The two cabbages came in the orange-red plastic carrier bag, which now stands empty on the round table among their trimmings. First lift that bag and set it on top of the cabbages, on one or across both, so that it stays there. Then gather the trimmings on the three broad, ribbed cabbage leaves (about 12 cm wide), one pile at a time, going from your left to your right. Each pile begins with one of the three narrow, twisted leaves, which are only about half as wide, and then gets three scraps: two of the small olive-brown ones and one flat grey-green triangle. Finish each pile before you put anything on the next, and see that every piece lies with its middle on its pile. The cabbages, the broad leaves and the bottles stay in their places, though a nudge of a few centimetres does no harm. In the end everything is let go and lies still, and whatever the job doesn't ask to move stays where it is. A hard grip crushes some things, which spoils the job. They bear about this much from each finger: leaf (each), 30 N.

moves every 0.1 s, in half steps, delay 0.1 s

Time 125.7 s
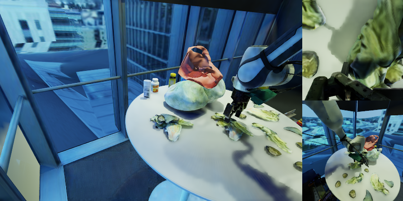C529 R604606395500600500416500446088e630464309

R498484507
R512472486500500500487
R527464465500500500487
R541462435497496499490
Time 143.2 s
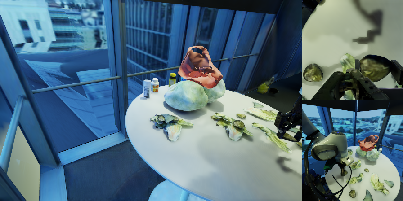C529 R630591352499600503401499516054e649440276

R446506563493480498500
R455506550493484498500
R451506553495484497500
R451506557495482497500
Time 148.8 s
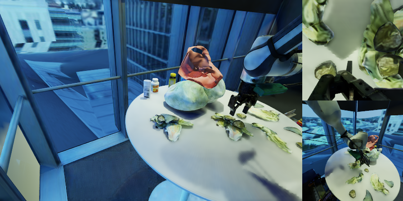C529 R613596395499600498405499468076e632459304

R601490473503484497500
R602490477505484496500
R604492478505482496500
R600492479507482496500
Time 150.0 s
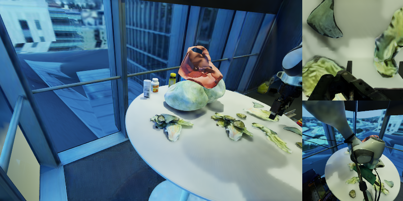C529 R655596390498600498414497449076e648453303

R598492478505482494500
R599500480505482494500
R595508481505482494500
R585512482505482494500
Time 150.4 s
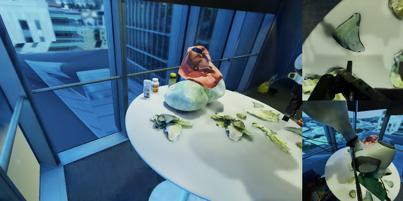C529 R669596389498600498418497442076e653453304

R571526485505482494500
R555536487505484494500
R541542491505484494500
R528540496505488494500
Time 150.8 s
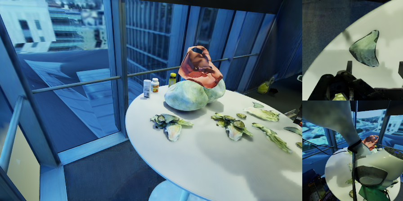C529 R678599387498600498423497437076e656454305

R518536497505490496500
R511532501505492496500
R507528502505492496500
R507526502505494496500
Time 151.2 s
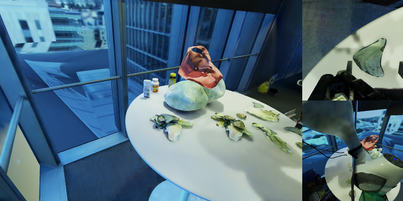C529 R680604386499600497426498433076e657456308

R508524504506494498500
R506524505506496498500
R506522505506498498500
R506518506505500496500
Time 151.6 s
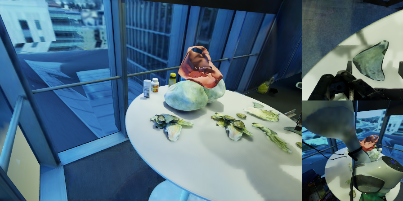C529 R680606386499600497427497432076e657457309

R506512506505500496500
R504508507505500496500
R505506509506500498500
R505504509506500498500
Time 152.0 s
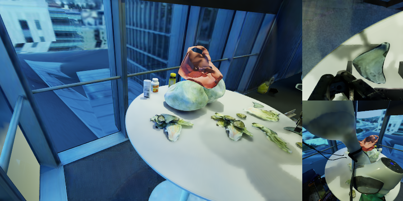C529 R681607385499600497427497432076e658458310

R505504509506500498500
R504504505
R503504501
hold
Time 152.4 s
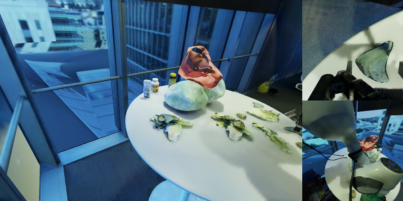C529 R681608387500600500427500432076e658458310

hold
hold
hold
hold
R499498496
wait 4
R497504499
R497510499
R499510498
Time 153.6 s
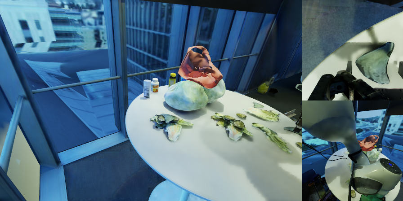C529 R681608386500600500427500432076e658458311

R499514498
R502518499
R503520501
R503524503
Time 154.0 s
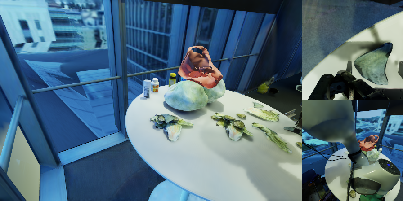C529 R681609386499600500427500432076e658459311

R503520503
R503516503
R502510506
R502508506
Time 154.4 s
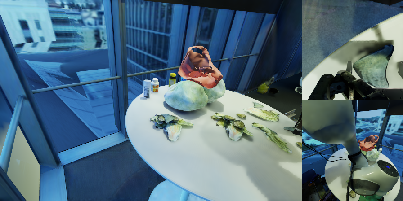C529 R681611385500600500427500432076e658459312

R502508508
R502508508
R502506508
R502506508
R502504508
R502502506
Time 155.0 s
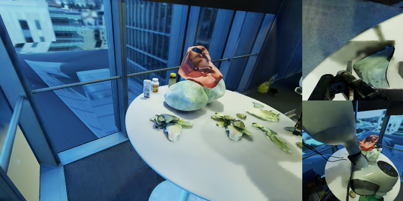C529 R681612386500600500427500432076e658460312

R501500504
hold
hold
hold
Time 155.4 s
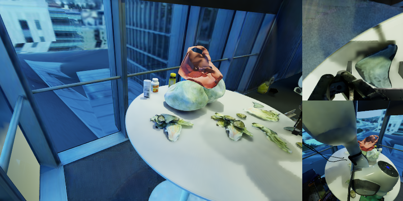C529 R681612386500600500427500432076e658460313

hold
R499500498500502500487
R499500498500502500487
R499500498500502500490
R498502494
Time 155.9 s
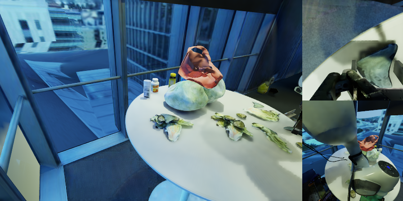C529 R681611387500600501427500432063e658460312

R496502493
R496502495
R496490495
R496480495
R492452494497504499500
R486424494497506499500
R453394498497512499500
R425376496499518498500
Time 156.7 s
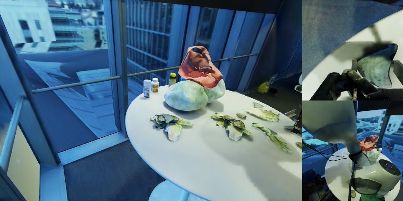C529 R679607387499600500425499434063e656458310

R404396494499518498500
R398424488499518496500
R402454482499516496500
R439476479498512494500
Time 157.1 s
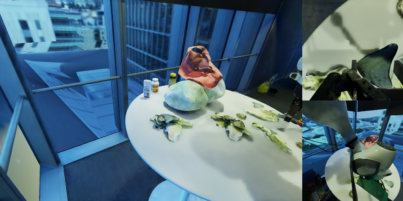C529 R663595389498600501420499440063e652452303

R444484482498512494500
R441486487498514494500
R428484491498516494500
R443484492498512494500
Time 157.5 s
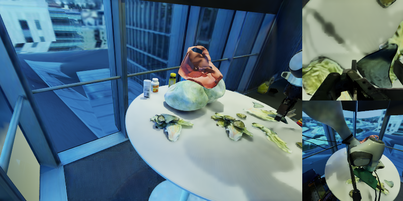C529 R652595388498600500417498444063e648452301

R436484495498512494500
R432484498499512496500
R421484501499514496500
R436484503499512496500
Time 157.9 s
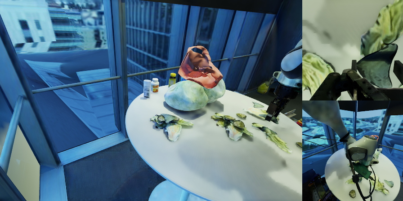C529 R641595388498600500414498449063e644452300

R430484505499512496500
R426486506498514494500
R417488509498514494500
R436492509500512494500
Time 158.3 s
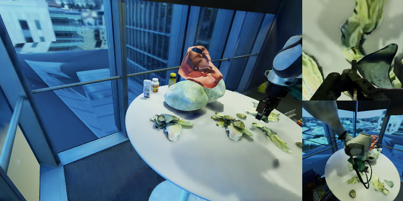C529 R629594387498600500412498453063e641452299

R432496510500512494500
R432500510498514494500
R435500512498514494500
R435502514498516494500
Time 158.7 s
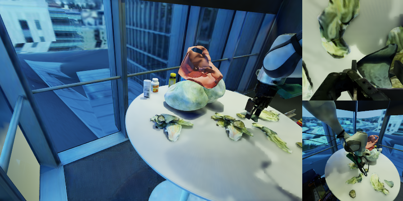C529 R618594387498600500409498458063e637453299

R441504514500516494500
R452504513500516494500
R462504512499512496500
R472506511499510496500
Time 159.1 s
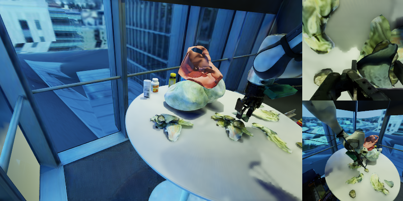C529 R610595388499600500407499463063e633455300

R478506511499510496500
R482506510499510496500
R481508508499508496500
R481506508499508496500
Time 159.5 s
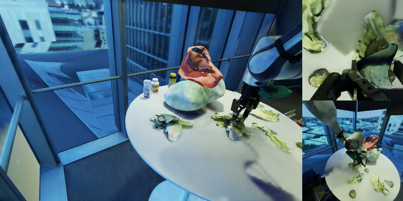C529 R607597388499600500406499466063e631456300

R483508507499506498500
R488510508499506498500
R492506509
R494502508
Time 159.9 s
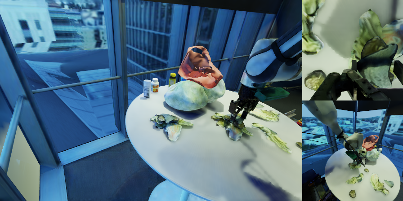C529 R606599388499600499406499467063e630457301

R495498510
R493496511
R493494511
R493494511
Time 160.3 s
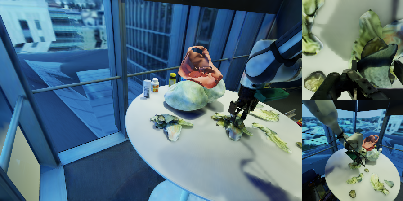C529 R606599388499600499405499467063e630458302

R494496508
R497498503
hold
hold
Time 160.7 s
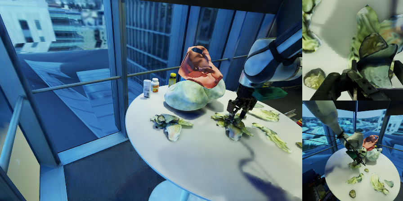C529 R605598389499600500405499469063e630458302

R506500498
R506498500
R506498500
R506498500
R504498501
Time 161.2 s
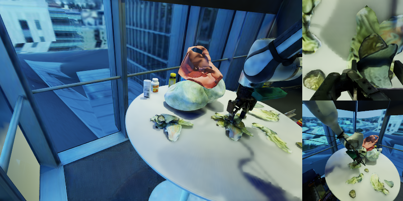C529 R605598389500600500405499469063e629458302

hold
hold
hold
R501504502
R502508506
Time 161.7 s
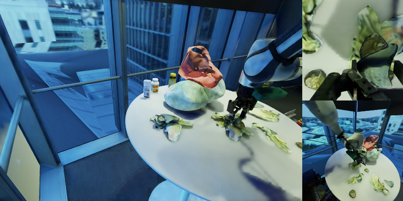C529 R605598389500600500405500469063e629458302

R502510506
R502512506
R500510506500500500513
R499506504500500500513
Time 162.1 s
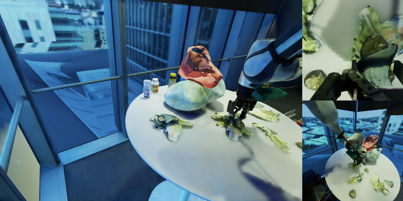C529 R605599389500600499405500469066e629459302

R499502504500500500510
R499500504
R499492504
R501482504
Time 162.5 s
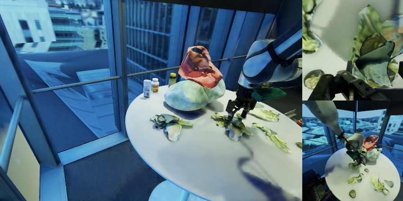C529 R605599390501600499405500469076e629459302

R524480495500500500512
R544480486501500502512
R570482474501502502510
R589484462
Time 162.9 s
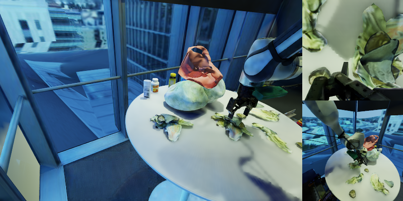C529 R609598391502600499405501470088e630458302

R586486459
R590486458501500504500
R590488458504500505500
R578488461506500505500
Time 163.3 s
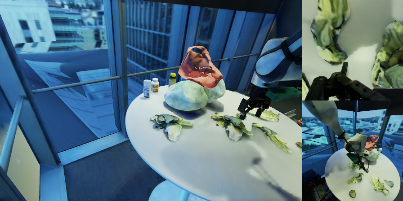C529 R622597387502600497404502473088e634455300

R582496460506498505500
R582500460506498505500
R576504462506498505500
R567512467506498505500
